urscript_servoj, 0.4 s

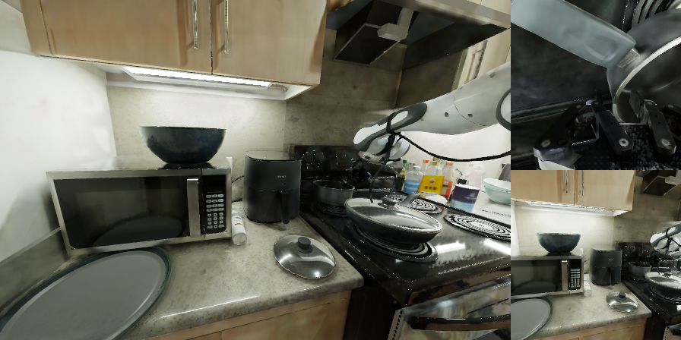R joints -27 52 -1 -63 18 135 -16, 776 -367 90, 40 1 -92, 32 94 15, 44. Camera 264 424 335, 88 -43 -21, -43 -90 3
servoj([-0.4739, 0.9060, -0.0167, -1.0975, 0.3064, 2.3537, -0.2841])
rq_move(127)

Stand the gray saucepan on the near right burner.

servoj([-0.4658, 0.9554, -0.0244, -1.0522, 0.3016, 2.3739, -0.2733])
rq_move(245)
